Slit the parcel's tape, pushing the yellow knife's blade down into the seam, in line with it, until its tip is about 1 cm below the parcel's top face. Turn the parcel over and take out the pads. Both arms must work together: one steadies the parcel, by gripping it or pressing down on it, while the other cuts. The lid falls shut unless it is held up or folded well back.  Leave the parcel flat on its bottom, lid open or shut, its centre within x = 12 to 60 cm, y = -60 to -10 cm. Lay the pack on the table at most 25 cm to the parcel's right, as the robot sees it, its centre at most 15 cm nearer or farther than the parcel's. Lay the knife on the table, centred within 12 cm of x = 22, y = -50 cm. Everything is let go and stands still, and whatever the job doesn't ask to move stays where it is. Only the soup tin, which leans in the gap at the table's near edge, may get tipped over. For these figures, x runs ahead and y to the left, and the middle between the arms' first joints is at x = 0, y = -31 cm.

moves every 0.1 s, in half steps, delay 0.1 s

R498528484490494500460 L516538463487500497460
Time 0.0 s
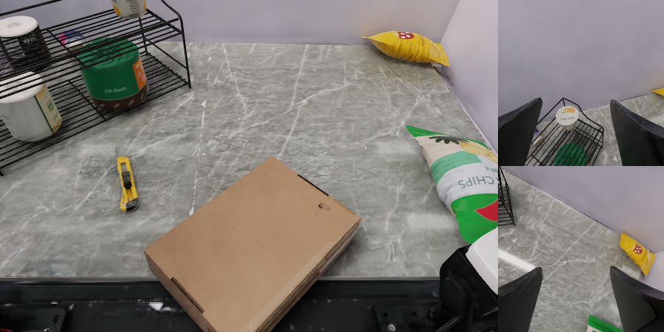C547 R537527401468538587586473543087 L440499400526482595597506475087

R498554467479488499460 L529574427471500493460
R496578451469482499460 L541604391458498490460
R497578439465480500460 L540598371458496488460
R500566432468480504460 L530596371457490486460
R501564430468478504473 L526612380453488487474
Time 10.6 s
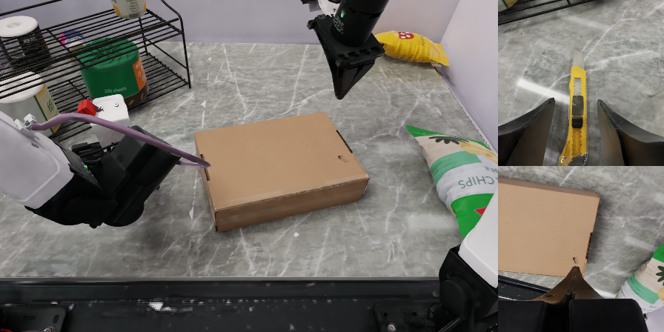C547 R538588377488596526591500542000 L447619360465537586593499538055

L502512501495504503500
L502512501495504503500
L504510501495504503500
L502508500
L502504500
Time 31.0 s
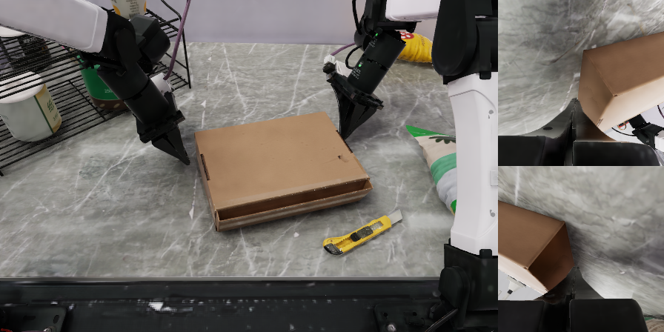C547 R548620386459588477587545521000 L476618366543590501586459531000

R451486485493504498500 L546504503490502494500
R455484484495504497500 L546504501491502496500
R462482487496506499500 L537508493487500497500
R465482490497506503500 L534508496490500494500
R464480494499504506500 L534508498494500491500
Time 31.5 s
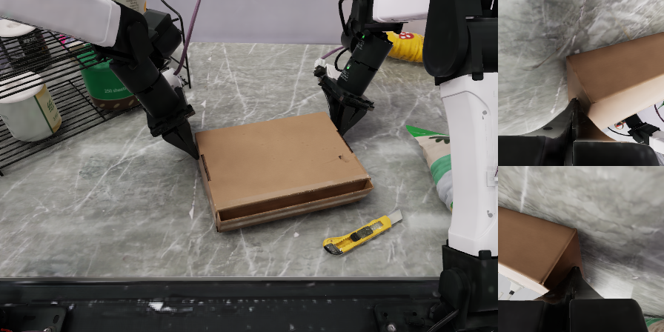C547 R545621385463590476588542520000 L480616368542591501586459531000

R462468503513504509500 L533496502504500493500
R460458512524504515500 L532484505513500495500
R455434519544504520500 L530460511531502499500
R451410526558504525500 L527436516547504499500
R445386528569506530500 L521412526564506499500
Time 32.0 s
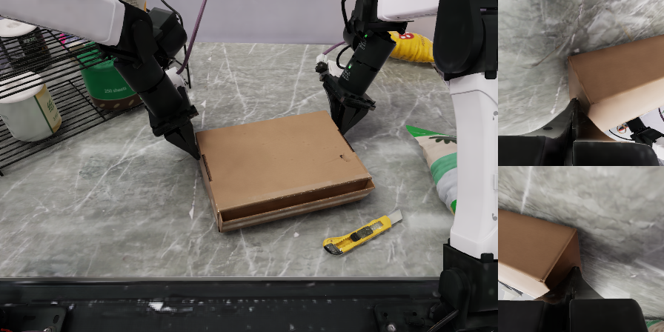C547 R545618385463592489589539526000 L480614367537593506589462527000

R441372535576506535500 L517404535574508500500
R434372535579508536500 L511406545581512503500
R430376532578506541500 L508414551583514504500
R425382529578504541500 L504420557585514504500
R418380528580502542500 L501422564587514503500
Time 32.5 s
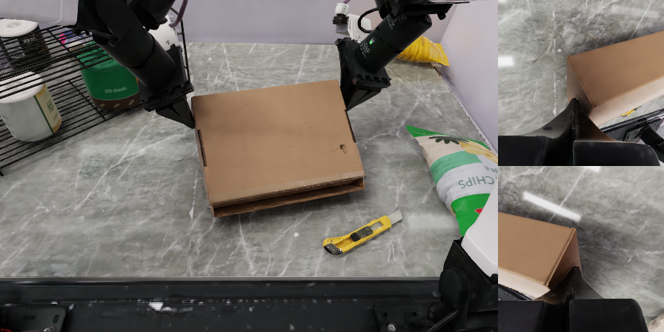C547 R544600387458585532588530537000 L478596371534584543592461505000

R416384527582502540500 L500422566589516503500
R415384525581500538500 L503418569591516502500
R419386522581502536500 L505414569592518498500
R419386524580502534500 L506408568592520496500
R421388521580502532500 L506404566591524494500
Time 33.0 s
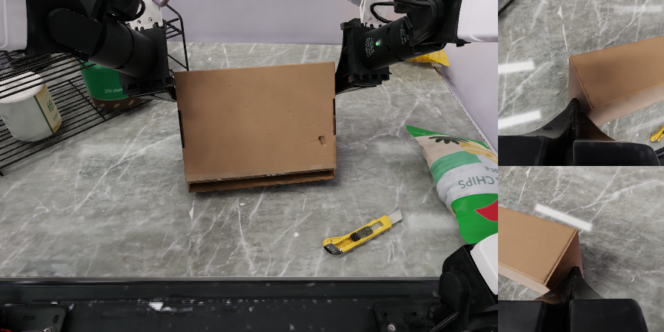C547 R538590387454560566588521542000 L471588378530562573595474484000

R419382522581502529500 L504398565593524492500
R418376520583502529500 L505394561592526490500
R422370519586502530500 L507390554594528487500
R428374518588504530500 L509398547592532488500
R432378517588506530500 L513408538590538488500
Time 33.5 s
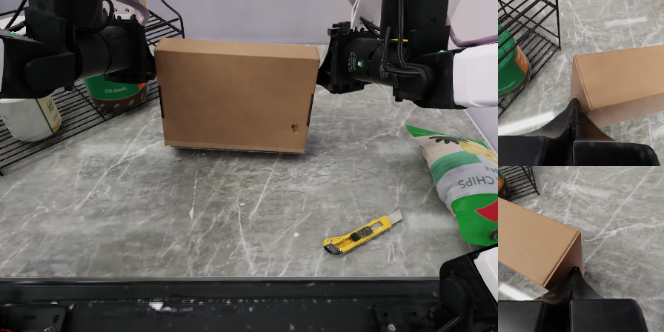C547 R530584388457530585590508543000 L462580389531528591595488472000

R438392515583506527500 L517430527582540492500
R444408514579506522500 L519456518573542496500
R451446512561506512500 L525500508550542502500
R456472507544504504500 L529530499532542505500
R464458505536500506500 L534522489522538505500
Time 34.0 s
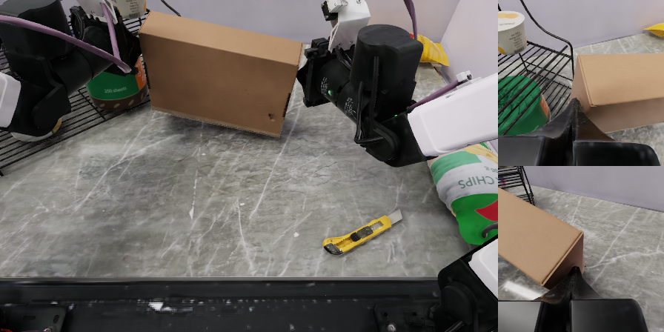C547 R523586389463507593593496537000 L456577397538499593593500462000

R470444503531496509500 L540512480515534502500
R474434502528494512500 L541498474513530501500
R471436499524492515500 L539498474510526500500
R468444497520488514500 L537506474506524499500
R466448496518488514500 L535512475504524499500
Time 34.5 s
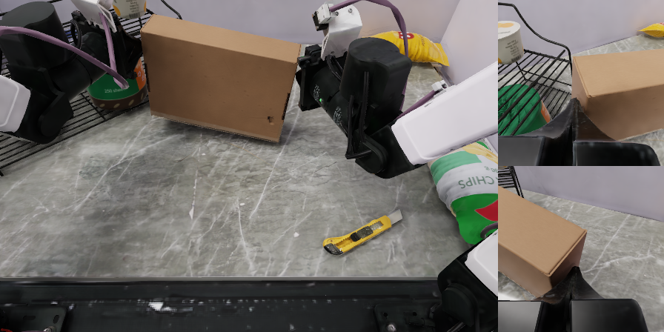C547 R524585390467501594594492533000 L457577398542494591591503458000

R466452496515486513500 L534514477502522500500
R468458495515488511500 L534512479500522500500
R468462495513488509500 L536504481500522500500
R468464495513488509500 L536504481500522500500
R468468495511486510500 L536504481500522500500
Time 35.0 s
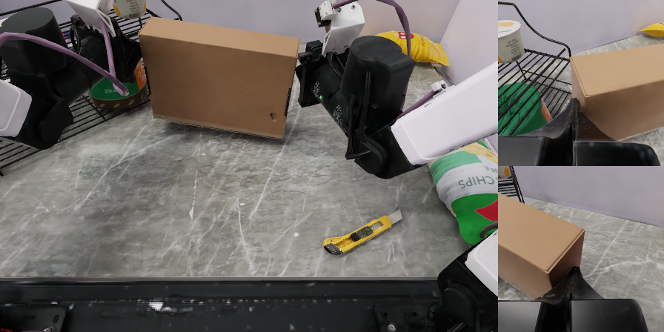C547 R524583390467498594594492533000 L457578397542494591591503458000

R468470495510486508500 L536504481500522500500
R468470495508486508500 L536504481500522500500
R468472495508486508500 L536504481500522500500
R468472495508486508500 L536504481500522500500
R470490495502486510500 L536522479494522499500
R468508494496486509500 L536538479487522499500
R468528487488486511500 L536558471479522499500
R468542479482486513500 L537574464473522500500
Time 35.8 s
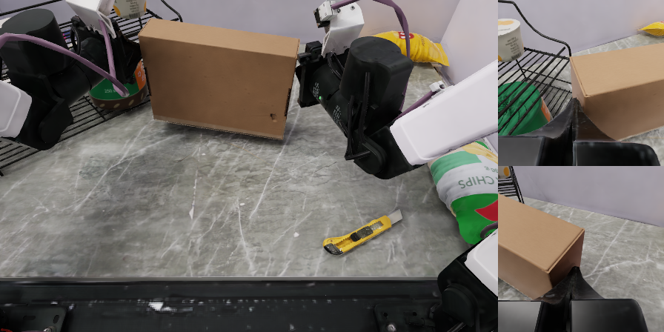C547 R523584390467499594594493533000 L456580397542496591591503458000

R468542461482488513500 L535574448473522498500
R466540446482488513500 L535570434473522498500
R467534432484488512500 L534564420477522497500
R468530421486488512500 L535550409481522497500
R468532413484484510500 L535552401476524496500
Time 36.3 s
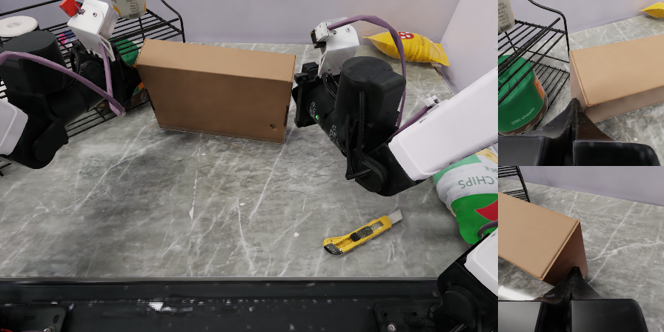C547 R522591382467506594594497533000 L455589389543504590590501457000

R472538412480482509500 L536556396472528496500
R473548414468476512500 L539566398460534495500
R474556418458474512500 L541572399449538494500
R475568424446474515500 L542582403440542492500
R471580423440470517500 L538594402432542492500
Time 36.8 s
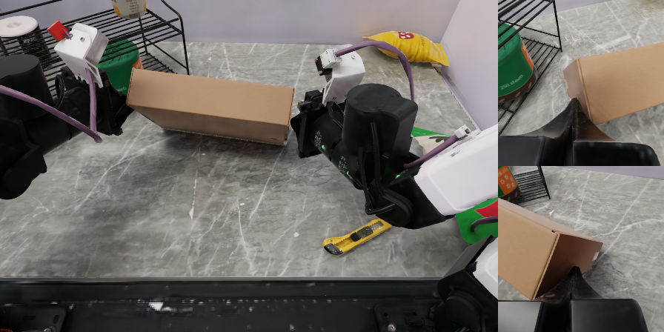C547 R521596370462514591593504538000 L455594377547514587588495454000

R467592426436470516500 L535606409428540491500
R467596432434472516500 L536608413427536489500
R471582447440478517500 L538592427435530487500
R472568460447482519500 L539576441443526485500
R470546470459486518500 L537552456455522484500
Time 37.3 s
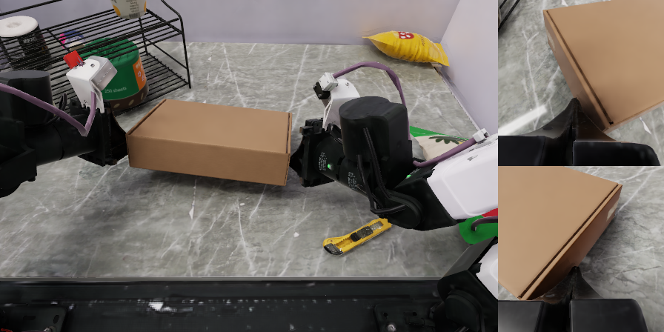C547 R521614360455544577589520540000 L455613366554545571584478451000

R467522483470488522500 L534528471467518483500
R472498496485492522500 L526502488482516484500
R479484507493492522500 L520490497490514484500
R495478514497492519500 L505486505492514485500
R511478518500494516500 L490490511495512487500
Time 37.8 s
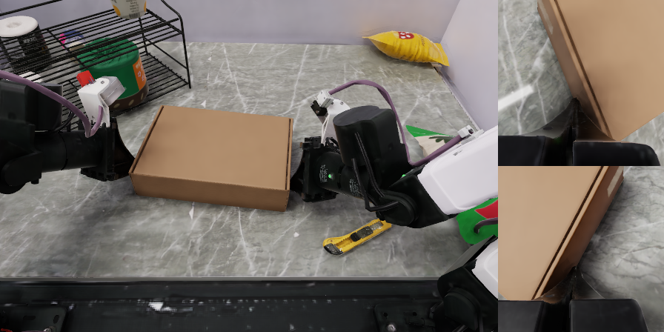C547 R522620357452553570588528539000 L455618363557552564582469452000

R527468516501494514500 L474482511495512489500
R540460513505498511500 L457476509497508495500
R539428532492502502500 L469452473508518515500
R532412546474506494500 L490428434519530535500
R508416568454506489500 L528424411525538543500
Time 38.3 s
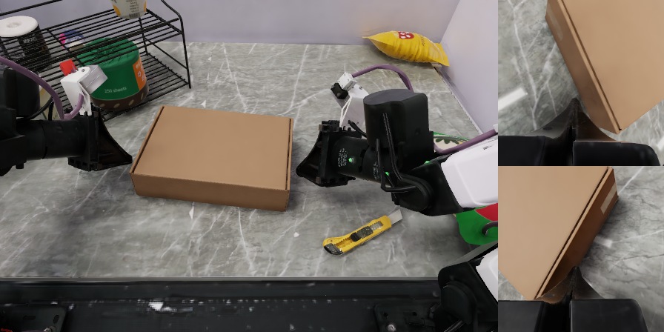C547 R525609362445549568584537541000 L451610363563548562577470444000

R494428578445508485500 L551446405522538548500
R477490574432510482500 L568502417508524548500
R467534568422512478500 L572538433499510546500
R453552575423516480500 L579544454502500543500
R438546583427518481500 L584532473509492537500
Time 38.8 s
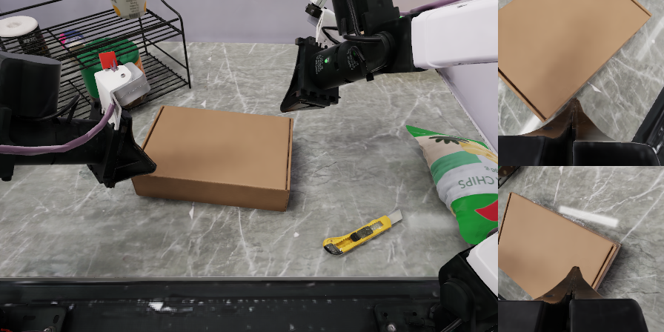C547 R516597382449567554586541530000 L470602345571551549560494420000

R437534579435518485500 L588516491516488531500
R445530571440518484500 L594500504522486523500
R470526546447516484500 L582488515525482517500
R484524529453514485500 L573486519523482511500
R504522501464512486500 L545484526518480508500
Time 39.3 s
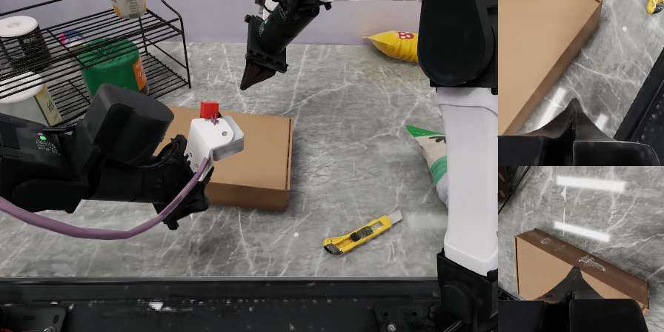C547 R498601404455583532589543512000 L492608334565562544550509414000

R516518488470510489500 L529484528516482504500
R524514480479510491500 L510484531511482503500
R522506488485508491500 L501486529511484502500
R521506495490508494500 L496490526509486502500
R520504497492508494500 L496492524507486502500
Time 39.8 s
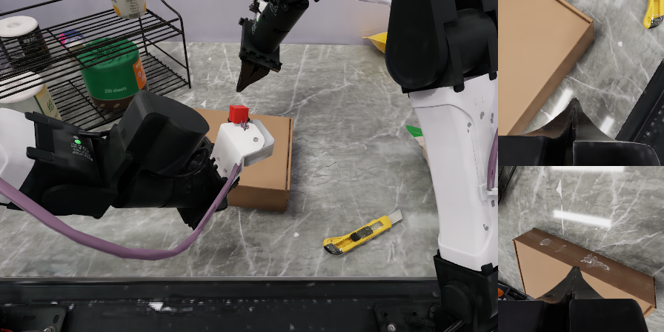C547 R498603402458587525591542507000 L496607335563561549552514416000

R518504500492508494500 L497492521506488501500
R518506500492506494500 L497492521506488501500
R517504502495506495500 L497492519504490501500
R515506502497506495500 L498492515504492501500
R511506502 L498496511
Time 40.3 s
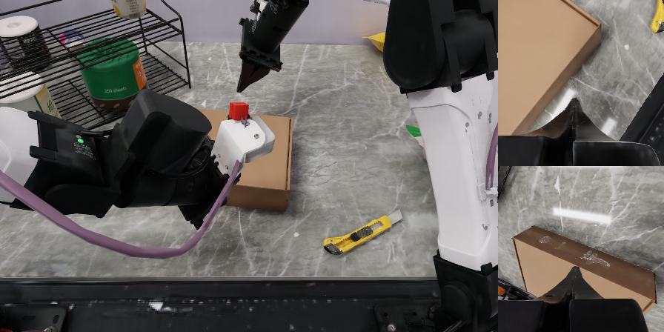C547 R498603401459588523591541505000 L496606337560560553555516418000

R509504504 L497502505
R507502504 L496504501
R503502505
R503500505
R503500505
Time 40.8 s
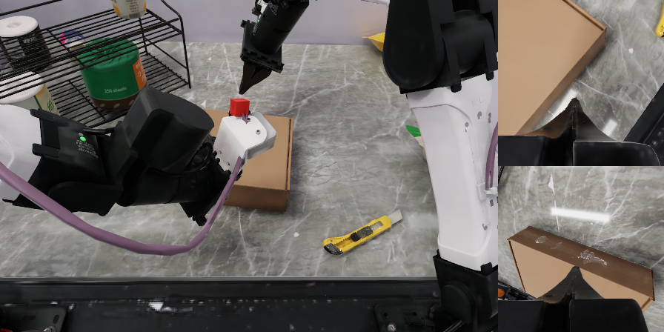C547 R499604401461589523592539503000 L496606338559560554557517419000

R501500504
R501500504
hold
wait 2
R503526495484500510500 L499512506524520506500
R508556490466502521500 L499522515549538515500
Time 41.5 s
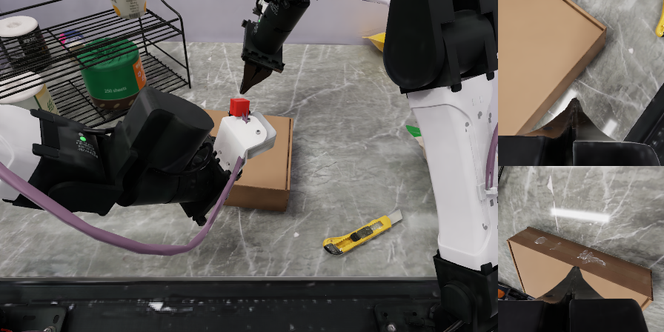C547 R499604401461589522592539503000 L496606338560559554556518419000

R506576484451502526500 L501528520564546519500
R501582479442502531500 L502532524571544522500
R488558470443500526500 L511514526562536516500
R479532458444498522500 L513498530553528508500
R478504446457496517500 L513488528537518501500
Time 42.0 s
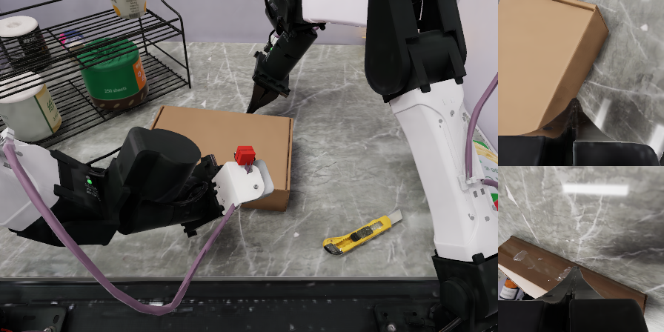C547 R502622403451587499587548486000 L496613341565550557533549419000

R482492436468496512500 L507490521527512500500
R488486425478498510500 L499496515516508500500
R487486421483498506500 L494502510508506500500
R486468442492498508500 L491508504504504501500
R484462469501496506500 L490512502
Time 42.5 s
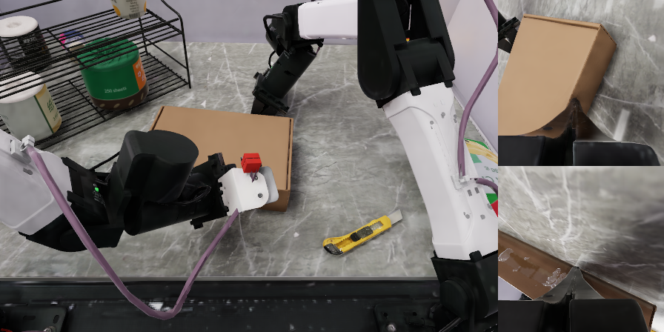C547 R502626395448585488585549479000 L498610344569543558530556423000

R483462471497496505500 L487512505
R483462471497496505500 L487512505
R483462471497496505500 L487510505
R485462471497496505500 L491506504
R485464471497496505500 L495502503
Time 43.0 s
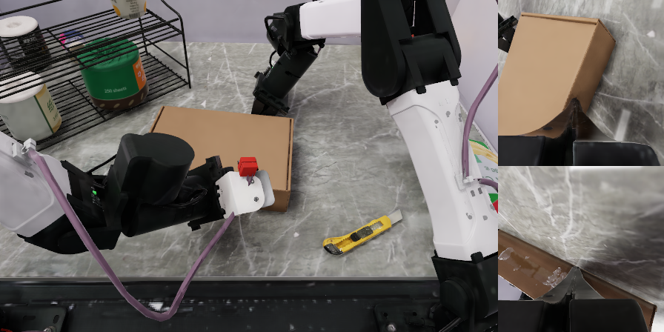C547 R502625395448585490585549480000 L497612343570543557528557423000

R487472472495496503500 L497500505
R489484474491496504500 L497498505
R493498471488496501500 L498498507
R493504471486498501500 L498498507
R495504472486498501500 L498498507
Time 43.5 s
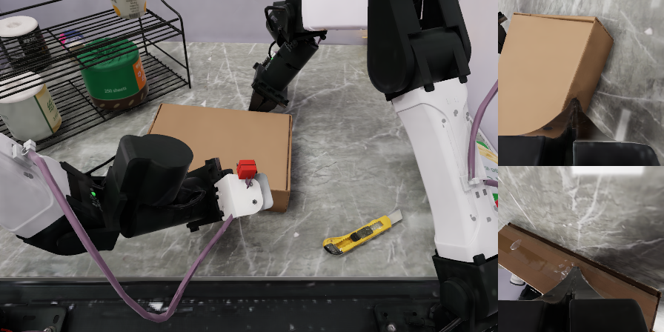C547 R501620395447584493584551482000 L497612343570544556527556422000

R495492479498498500500 L498498507
R495482487510498498500 L498496507
R496460491524498496500 L498498507
R496438499535498493500 L496496507
R498416500549500488500 L496496509
R500406500557502482500 L495496512504494501500
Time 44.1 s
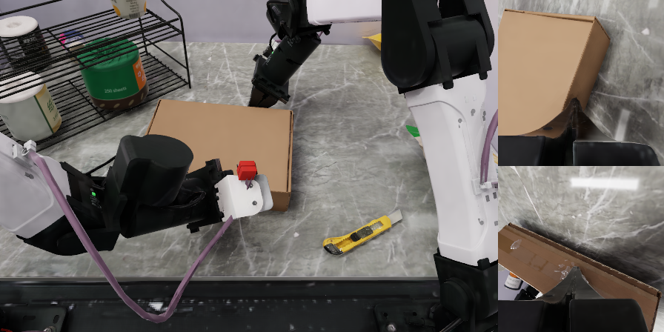C547 R501612395448585507585552491000 L497612343571544555527556421000

R502400493566506476500 L495494512504494501500
R503396489572508474500 L495494514504494501500
R505398480574512474500 L495492514504494501500
R508402475576516473500 L496492516504494499500
R510412467575518471500 L496492516504494499500
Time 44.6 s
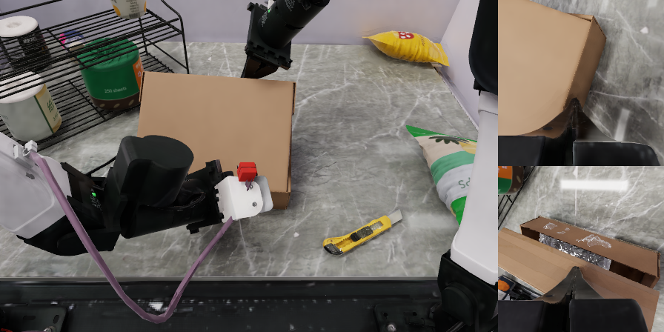C547 R499586388456577546589543513000 L497613343571544555526556421000

R513420462575522471500 L496492516504494499500
R514438447567522471500 L495492514504494499500
R518452438558522469500 L497492511504494499500
R519474434540520470500 L498492509504496499500
R519490434525520469500 L499492506
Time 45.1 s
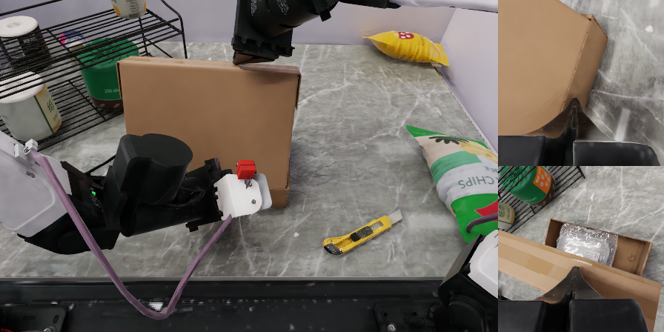C547 R497565369463555575593528524000 L497613344570544556527557422000

R518504440516522471500 L501492504
R517512444510524475500 L505494497
R514516457508522482500 L505496497
R511518470507520486500 L505496497
R511520487507520488500 L451506475502514518500
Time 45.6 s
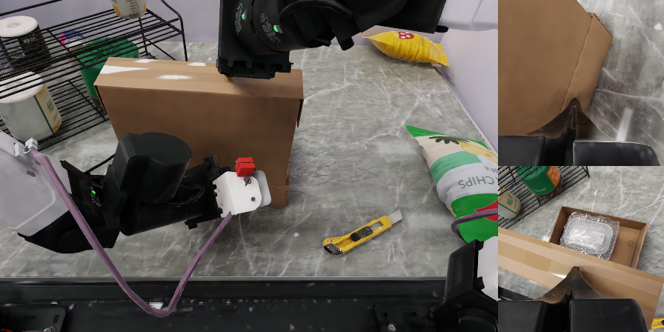C547 R495561352466550580594521526000 L496612345569544558528558423000

R509520496505518488500 L396516453505528536500
R509520504506518490500 L338520453503534553500
R511520510508518490500 L314534455497538565500
R509518512508516490500 L310550464484534570500
R512518514509516487500 L307570461471530573500
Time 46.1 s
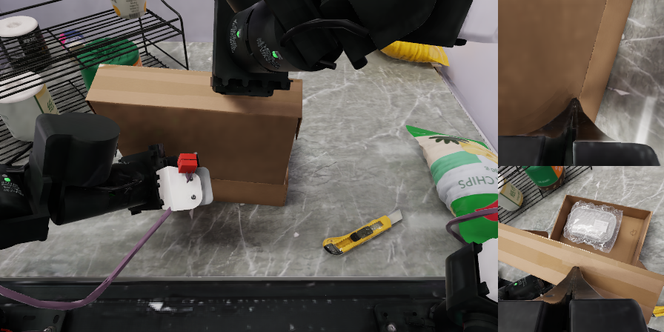C547 R494561346467551580594521526000 L473604347564545562518570431000

R512516516510518489500 L306578455449514562500
R514516517512518489500 L318566446436502542500
R517518510509520487500 L358538448427482512500
R519520503509520485500 L389522451424466486500
R521524485500520484500 L440514465425450465500
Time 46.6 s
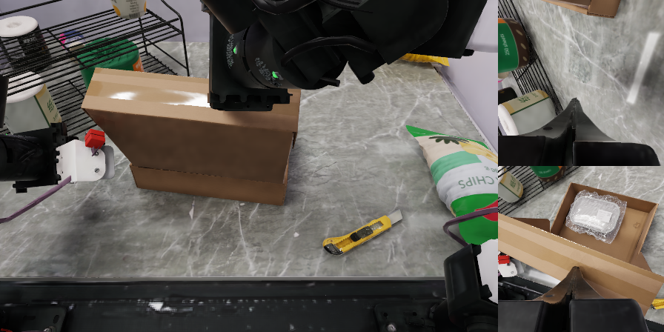C547 R494563340467552578594519527000 L427606352530573562517560422000

R520526471494518485500 L467506483429436454500
R514528455489520488500 L512494507437424445500
R501530446484522494500 L540482527442412440500
R490536441484522500500 L580472557448406441500
R481536441483524506500 L616462577453404442500
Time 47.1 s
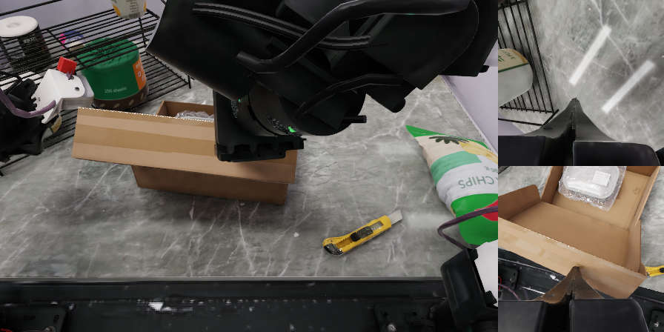C547 R497570323472566569596514525000 L421603361522584549563526427000

R479488472490522511500 L647466586460418446500
R470436505497520513500 L654472584463426451500
R472420554500516518500 L640480567469438458500
R480436585500510516500 L627484557473448463500
R513494629500504502500 L593492529474460471500
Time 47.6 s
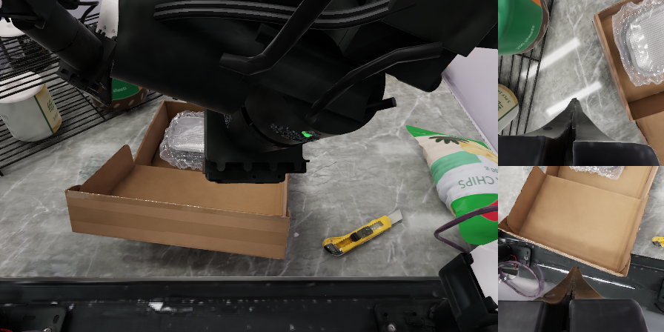C547 R497565318472573562596521518000 L447596385523584549589502455000

R529518653501496498500 L568496508476470477500
R543536669502488493500 L541504484477482483500
R545540676506484490500 L528508471478490487500
R532546680508482492500 L524510463479498491500
R524552683510482491500 L522510464482500492500
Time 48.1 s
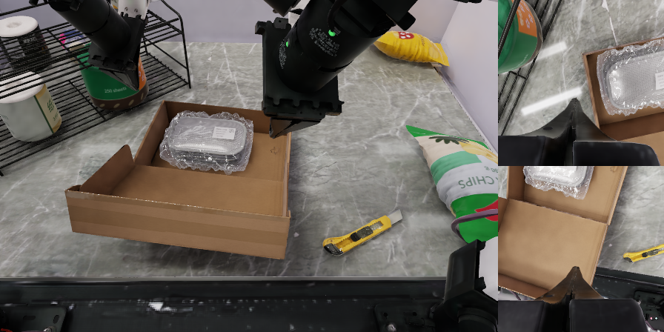C547 R512574342479582553598515514000 L453594390522584550594494468000

R514568682509488494500 L522510466482502492500
R508584685507494494500 L523510468484504492500
R507588671505498495500 L521508470484504494500
R508582659507502496500 L517506477488504495500
R508556632512504497500 L513504485493504496500
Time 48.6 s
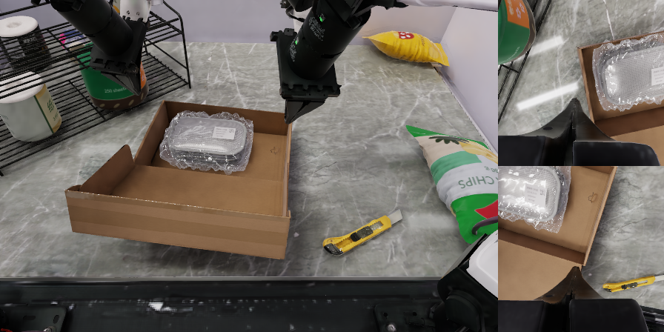C547 R517591364482589543598512515000 L455595387523586546595491469000

R507536614516504498500 L506502490495502497500
R504512594520504499500 L501502498
R502498584522506499500 L500500500
R501492580522506499500
R503492578522508499500 L499498504
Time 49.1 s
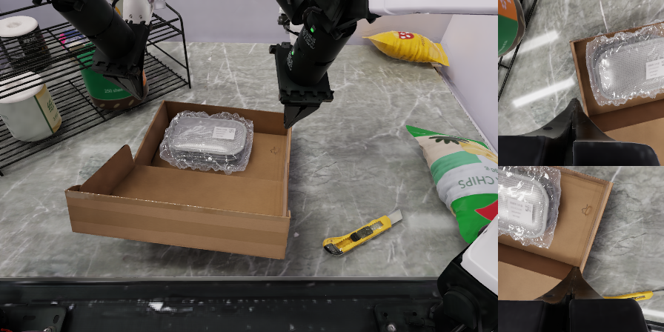C547 R518596369482590539598512516000 L456595385525587543594489468000

R503492578522508499500 L499498504
R504492577522508499500 L499498504
R503492571522508499500
R503490555520506499500
R498488535516504500500
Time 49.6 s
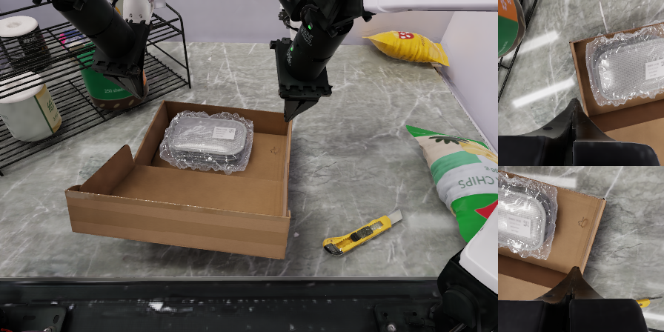C547 R519597376484588544598510514000 L456595386525587543594489468000

R495488522511502502500
R497492511506500501500
R497496503
hold
R501504494
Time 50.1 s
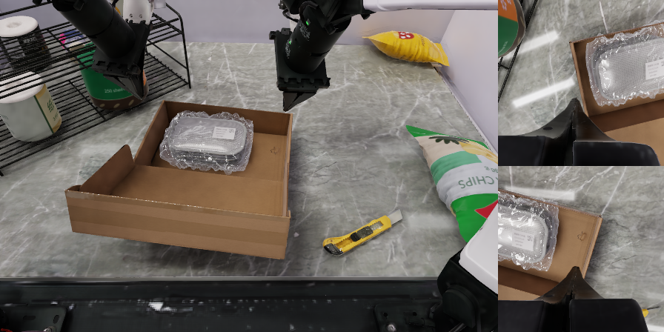C547 R518595379484585550598510514000 L456595386525587543594489468000

R501504494
R501504494
R499504494
R499504494
R501504494
R501504494
R501504496
R501504496
R501504496
R499504496
R501504496
R483542488491520504500 L526540489493484498500
R464582480485542506500 L552578479487468497500
R469600481486544501500 L550596477488468503500
R478596487490538494500 L529604474490472509500
R494570501501528494500 L501584487495478512500
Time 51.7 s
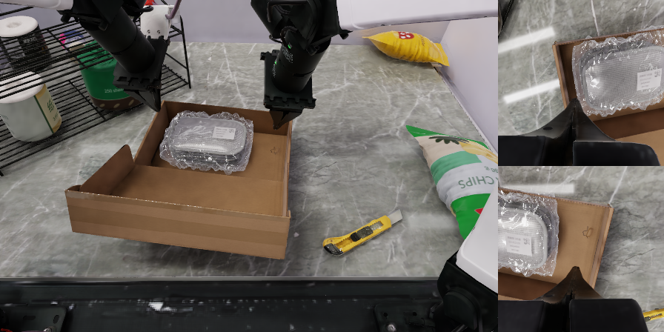C547 R514608374492590542600509502000 L465606383521589541596488476000

R499548515507522494500 L489566498500482510500
R502542516507516496500 L494554499502488508500
R500542510506510499500 L500554492501492504500
R499538506506508499500 L507552486499494504500
R499534506506508501500 L515548484
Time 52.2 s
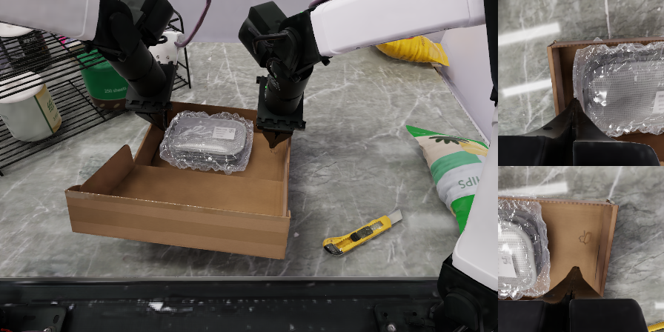C547 R514616376497590543600506495000 L464614384515589543598492483000

R496530507506506501500 L515544484
R496530507506506501500 L512546483
R497530505504506499500 L503546481497496503500
R499532504504506499500 L500548482495496503500
R499528504504506499500 L495544481495498503500
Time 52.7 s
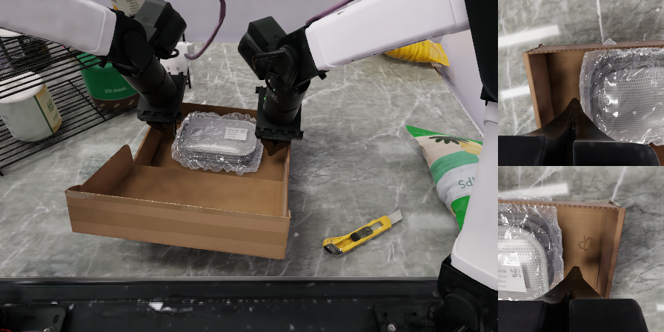C547 R514620376496590544600507494000 L468619384515588544598492483000

R500526502504506499500 L494540483495498503500
R490518502504506499500 L503532479
R479514505504506499500 L515528478
R472510505504506499500 L521524476
R467504508504506501500 L525520475
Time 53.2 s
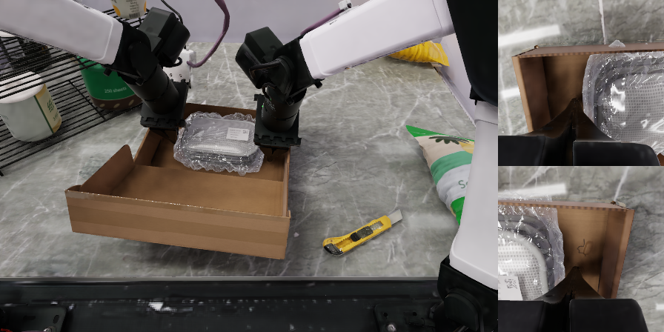C547 R514623376499589545600504494000 L468622384513588545599494484000

R467504506503504505500 L523516478
R467504506502504508500 L523512478495500497500
R468494504503502512500 L523502476494502493500
R467484500504502516500 L522492472493504489500
R466460496504496524500 L521466470491510482500
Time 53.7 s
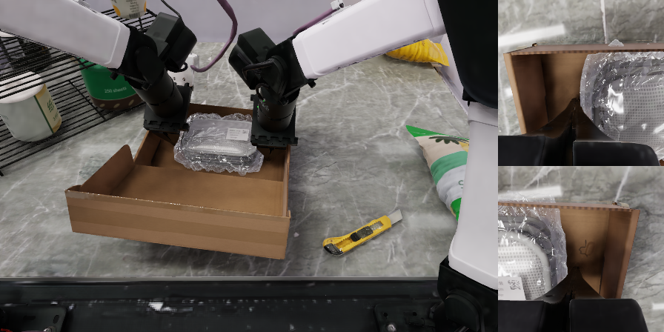C547 R513623376501589545600502494000 L468623384510588546599496485000

R466436494506492532500 L522442466491514473500
R465404492506488542500 L522410466489520464500
R467374500510484549500 L524382471491524455500
R467362508510482551500 L527372477492526452500
R469370508509480547500 L534372479492528452500
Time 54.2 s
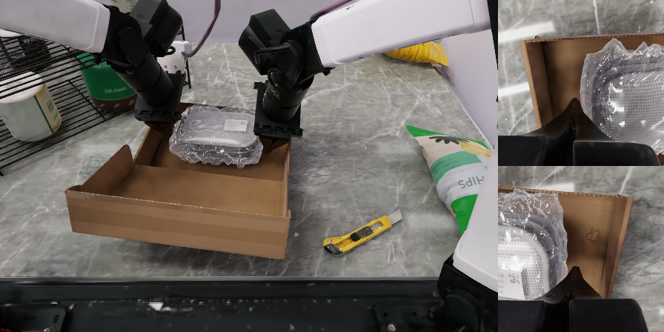C547 R512611375486588546599517498000 L468611383523588542597483482000

R470398503506482533500 L531396476493524465500
R469414501504486524500 L527420469492520475500
R470432505505490519500 L522448466492516483500
R470442505507492519500 L521464466492514485500
R471448509509494518500 L521470468495514487500
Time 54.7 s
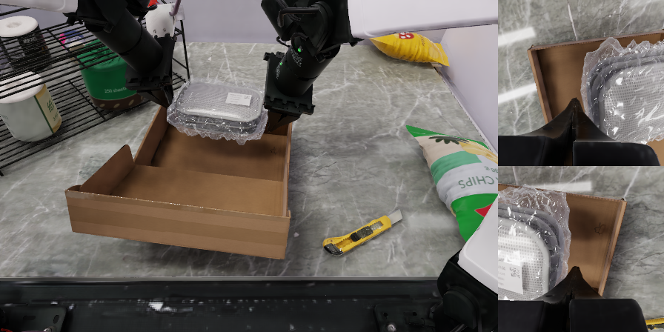C547 R512603374478587543597524502000 L469601384534585540594474477000

R470448512511496518500 L522470472497512486500
R471448515513496519500 L520470474499512486500
R471448515513496519500 L521468476499510486500
R471450517513496518500 L520472479499510486500
R473458517510496516500 L520480481497510488500
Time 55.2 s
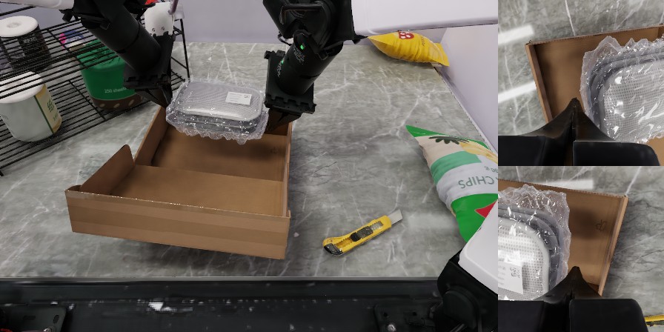C547 R512600374476586544597526503000 L469598382535585540593473476000

R474474512507496513500 L523492484495508489500
R477486508505496511500 L525500486493508489500
R476490504502496510500 L526500488495508489500
R476490504502496510500 L526498489495508489500
R477490506504496509500 L526498489495508489500
